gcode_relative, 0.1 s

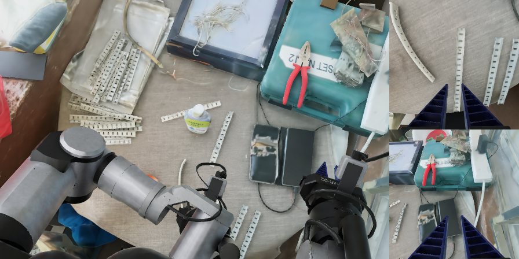R 409 -226 226, 77 7 -64, 9 -100 0, 24. L 205 -28 57, 14 1 -99, 5 -100 0, 25. Camera 182 -12 1037, 23 10 -97, 40 -92 0

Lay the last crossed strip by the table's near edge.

T1 G91 G1 X0.0 Y0.0 Z0.0 A0.0 B0.0 C0.0 S24.6
T2 G91 G1 X5.8 Y2.5 Z0.2 A0.1 B0.0 C-0.1 S26.1
